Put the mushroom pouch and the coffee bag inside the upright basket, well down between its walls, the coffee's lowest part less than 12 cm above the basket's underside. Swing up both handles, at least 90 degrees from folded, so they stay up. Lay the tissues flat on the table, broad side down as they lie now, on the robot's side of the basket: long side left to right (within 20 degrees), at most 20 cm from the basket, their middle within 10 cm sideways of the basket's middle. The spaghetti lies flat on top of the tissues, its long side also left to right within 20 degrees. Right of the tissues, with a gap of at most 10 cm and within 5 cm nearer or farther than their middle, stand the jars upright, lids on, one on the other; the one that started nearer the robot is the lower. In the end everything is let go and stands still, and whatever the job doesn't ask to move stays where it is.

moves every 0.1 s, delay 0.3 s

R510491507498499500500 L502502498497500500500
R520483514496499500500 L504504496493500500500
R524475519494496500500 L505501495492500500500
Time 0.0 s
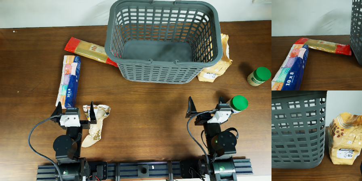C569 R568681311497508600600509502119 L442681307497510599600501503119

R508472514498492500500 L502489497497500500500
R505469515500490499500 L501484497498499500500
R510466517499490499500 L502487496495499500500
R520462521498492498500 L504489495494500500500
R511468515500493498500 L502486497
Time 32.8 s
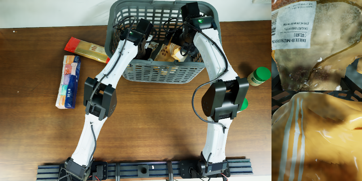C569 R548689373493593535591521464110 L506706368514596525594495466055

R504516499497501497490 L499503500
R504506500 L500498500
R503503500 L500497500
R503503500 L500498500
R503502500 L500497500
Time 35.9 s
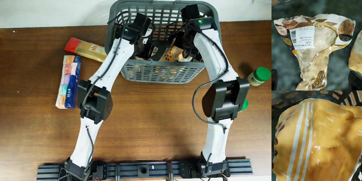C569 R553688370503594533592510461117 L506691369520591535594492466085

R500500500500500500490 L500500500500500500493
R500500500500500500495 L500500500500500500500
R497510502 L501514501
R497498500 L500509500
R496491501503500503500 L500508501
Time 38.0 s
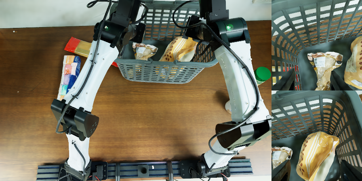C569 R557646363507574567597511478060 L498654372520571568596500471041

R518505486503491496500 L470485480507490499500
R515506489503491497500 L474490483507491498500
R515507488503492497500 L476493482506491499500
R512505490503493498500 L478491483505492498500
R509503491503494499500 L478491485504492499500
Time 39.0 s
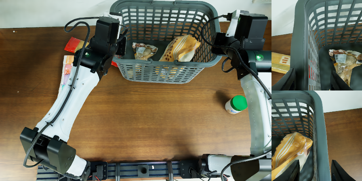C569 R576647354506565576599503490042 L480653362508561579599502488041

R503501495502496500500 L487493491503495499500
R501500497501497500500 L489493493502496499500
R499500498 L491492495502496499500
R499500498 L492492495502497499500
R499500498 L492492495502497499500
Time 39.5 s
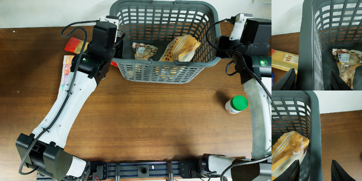C569 R579648352505563578600502493042 L477653359506559580600503491041

R499500498 L492492495502497499500
R500500498 L493494495502497499500
L495496497
L498499499
hold
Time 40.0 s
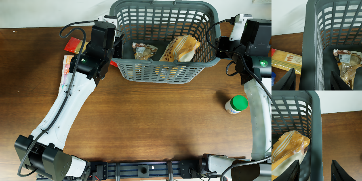C569 R578648352504563578600502494042 L476652359505558581600502493041

hold
hold
hold
hold
hold
hold
L500500500
L500499500
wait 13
R500506500498500500500 L500502500
R500510500497500499500 L499504500499500499500
R500513500496500499500 L499506500
R500515500496500499500 L499508500498500499500
R500515501496500499500 L501509500
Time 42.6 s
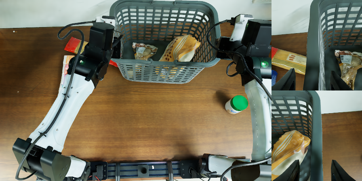C569 R578648352503563578600502494042 L475651358504558582600502494041

R500515501495500499500 L501510500497500499500
R500514502496500498500 L501512500496500499500
R500516503495500498500 L501513500496500499500
R500515503495500498500 L502512500496500499500
R499513503496500499500 L502512500496501499500
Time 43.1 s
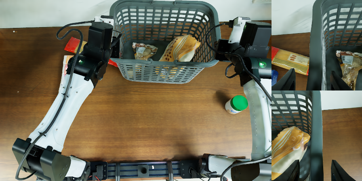C569 R578651351503565576600502495042 L474651358503558582600502495041

R499512503496500499500 L502512500496501500500
R499512503496500499500 L503512500497501500500
R498511503496500499500 L503512500497501500500
R498511503497500499500 L503512500497501500500
R499509502 L503511500497501500500
R499505501 L502510500
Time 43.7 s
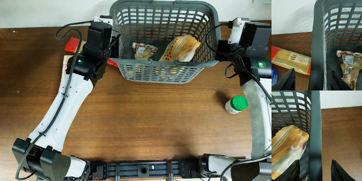C569 R579652351504566575600501494042 L473651358503558581600501496041

R498503501 L501507499
R498502500 L501503499
R498501500
hold
hold
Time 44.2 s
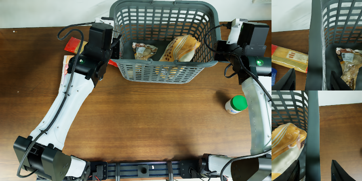C569 R579654352505568573600500493042 L474654358503560580600501495041

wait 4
R499499500500499500471 L500499500500499500471
R499499500500499500471 L500500500500499500471
R500499500500500500486 L499499501500499500487
R503499500500501500494 L497499501501499501492
R503499500500501500494 L498498501501499501492
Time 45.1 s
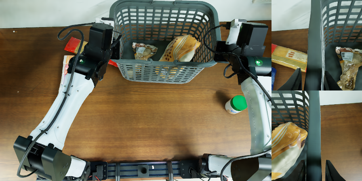C569 R579655352504568573600500494023 L474654358504561579600500494023

R502499500500500500494 L498499501500499501492
R501492500500500495504 L499492501501499505490
R499485500500500491500 L499485501501499510490
R501485501500501491500 L497485502501498509490
R502487501501500493500 L497488502502499507490
R501490501501499496500 L497491502503499505490
R501491501501499497500 L497492502503499504490
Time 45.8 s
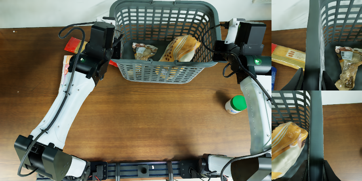C569 R578654352507568573600496494019 L475653358502562579600504494021

R501491501501499497500 L497492502502499504490
R501491501501499497500 L497492502502499504490
R501493500 L496493502502499503490
R501494500 L496494503502499502490
R501494500 L497495502
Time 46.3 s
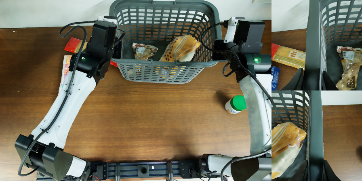C569 R578653352509569572600494494019 L475652358501562579600505495021

R500495500 L498496502
R500495500 L498497502
R500496500 L498497502
R500496500 L498497501
R499497500 L498498501
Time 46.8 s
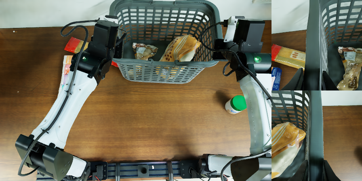C569 R579652352510568572600492494019 L475652358500561579600507495021

R498497500 L498498501
R498497500 L498498501
R499497500 L498498501
R499497500 L498498501
R499498500 L499498501
L499498501
L499498501
L499498500
L499499500
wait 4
R498493501500500496500 L500493501501500504490
R497488502500500492500 L502488502501500509490
R498483504500501488500 L503482503501500512490
R498485505499501487500 L505480503501499514490
R498488506498501486490 L506481503502499514490
R498489506498501486490 L507481503502499514490
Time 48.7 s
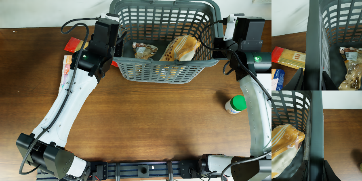C569 R578648352513567573599487495020 L475649359497561579599513494021

R496489506497502485504 L509481502502499515490
R495488505497502484500 L511481501501499515490
R494487505497502483500 L512481500502499515490
R493488505498502483500 L513481500502499515490
R492489505498502485500 L514483499501499513490
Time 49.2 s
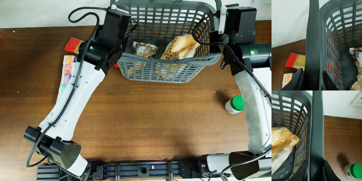C569 R576640353524564573595469495020 L477642360486558580594532493021

R492491504498502486500 L515485499501499512490
R491494503497502488500 L516487498501499509490
R491495502497502489500 L516488497501499507490
R492497502498502492490 L515491497502499504490
R493499501498502495504 L515493496502499502490
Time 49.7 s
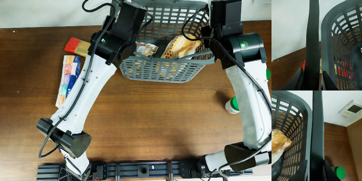C569 R572632355535558573587452496020 L481634361475553581585551493021

R495501501498502498517 L512496496502499498530
R496503501499502500517 L510497496502499495530
R498505503500503502533 L510500496500500493540
R499512503498504502524 L513505496499502492538
R499512503498504503535 L513511494498504486526
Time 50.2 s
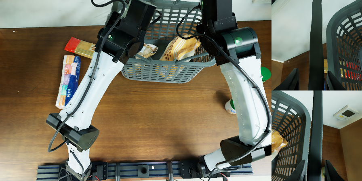C569 R569628355539556573583444498030 L482629362468549581580559495041

R498513503498504504524 L511517492498506479508
R499516503497503507517 L509519489498509473500
R501518502497503510507 L510514484499511470500
R502519501498503514500 L515513481500512468500
R505518500499504518500 L521518481499513468500
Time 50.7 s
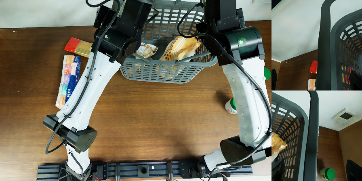C569 R569625354538555574583444498083 L480628363471547583585552500087

R506517498499504520500 L526526481497514468500
R505518496499503521500 L529531482496514468500
R503521496498502521500 L530531481497514468500
R502523498497502521500 L531529480497514467500
R499526498497502521500 L538530480496514467489
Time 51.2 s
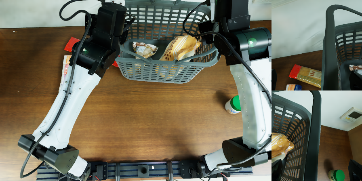C569 R570625354528559576590456500088 L477628360490546588597523499087

R496528499497502522500 L545532482494514467489
R494529497496502522500 L551524483493513473488
R494528497496502522500 L552515483491512479493
R494528497496502522500 L555501484493511487485
R495529497496502523500 L560492485494511493488
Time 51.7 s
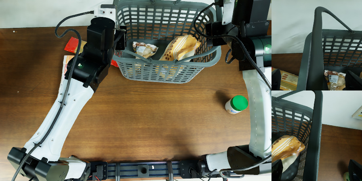C569 R571627352514561578597475503088 L481634359510540591599491494075

R495529496496502523500 L562488488495512500478
R494529496495502523500 L565491488495514505483
R495527497494503518500 L556503488495514505492
R492528498494503518494 L555508489494512506492
R489530500494503520494 L554505488493511507492
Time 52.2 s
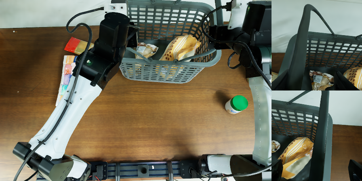C569 R569630350499560580600494506088 L493626357515539591598485491047

R486533499493503522489 L559500488495510504493
R483534500493503523492 L558501488495509502500
R482526500492503519493 L550506489495507500500
R482517499492504515500 L543509489496507499500
R482510500492504511493 L539511488495506498500
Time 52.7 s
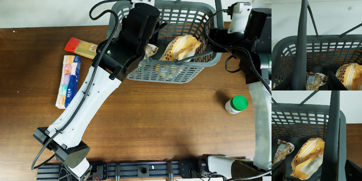C569 R565633350486557581599511509077 L508622357516542589599495484033

R479505501493504509495 L538512487494506497500
R476501503494504505489 L534512487495506496500
R474504506493503502491 L529512487495506496500
R474509508492502498484 L522511486494506497500
R475511509492502495488 L519510486494507496500
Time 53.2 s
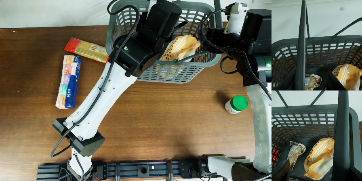C569 R559630349480555581597520510065 L517620357516542589599498484033

R475511509492502494488 L514504479495507496500
R477509509493503493493 L510497471497507496500
R481510510493504495491 L505488461498506496500
R485511510494505496494 L501477454500506495500
R487512510495505496500 L498473451501506495500
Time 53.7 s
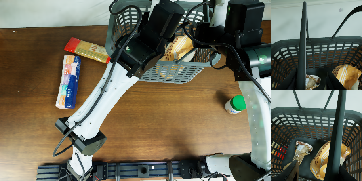C569 R546623349480558579598513515042 L517620356515542589599499484033

R491514509495505498500 L501487461499506496500
R491515509494505499500 L494501467496506498500
R490516509494506499500 L488512471494506499500
R486516509494505500500 L482512470494507499500
R489518509494506500500 L488507474495507497500
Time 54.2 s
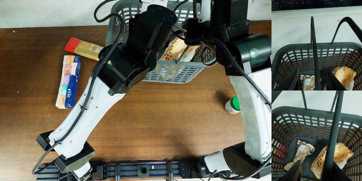C569 R541621349482559579598507517036 L511607345517535592599496484033

R490518509494506501500 L486504473496508497500
R489518509494506502500 L486509472495509497500
R487517509494506502500 L482512471494510498500
R489519509493506502500 L492510476494510497500
R489519509493506502500 L505511482495510497500
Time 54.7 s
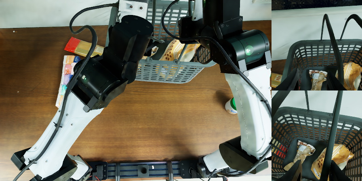C569 R538619349484559579598504517036 L499605338514535593599497486033

R488520509493507502500 L517518487493511498500
R485520509494506502500 L520523491492510500500
R485520509494506502500 L520521492492510499500
R490520508493506502500 L520521492493510499500
R493519508493507502500 L519521492493509499500
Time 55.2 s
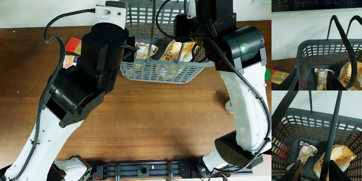C569 R534618350484559579598504517036 L490603333514534593599496486033

R497519507494507502500 L517517492494508498500
R500519507494506502500 L512507493496506497500
R504514500495506502500 L509503493498505497500
R507507493497506502500 L505500495499503498500
R509501487499506503500 L502499497
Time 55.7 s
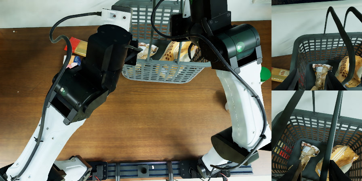C569 R532617350484559579598504517036 L492608333518538591598497482033

R509497484500506503500
R507498486500507503500
R504504492498506502500
R502511497496506501500
R501514499495506501500
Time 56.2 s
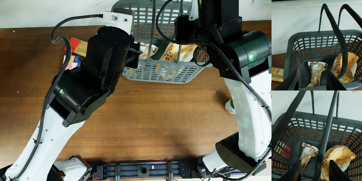C569 R534612344483555582598505517036 L494608331522539589597494478033

R501513498495506501500
R502511497496506502500
R502508496497506502500
R503506496498506502500
R502510499497506502500
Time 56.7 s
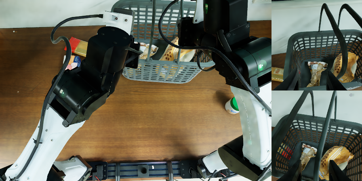C569 R535609341483553583598504517036 L494608331522540589597494478033

R501514502495506502500
R499518505494506502500
R498519506494506502500
R498519506494506502500
R499519506494506502500
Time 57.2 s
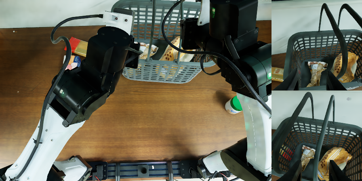C569 R536606339483550585598504517036 L494608331522540589597494478033

R499517506495505501500
R499513505496504501500
R498509504497502501500
R499506503
R498505503
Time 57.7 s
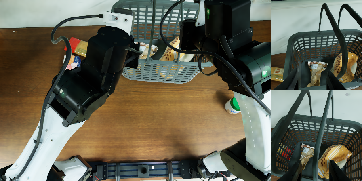C569 R536608339486553584599505513036 L494608331522540589597494478033

R499504502
hold
hold
hold
hold
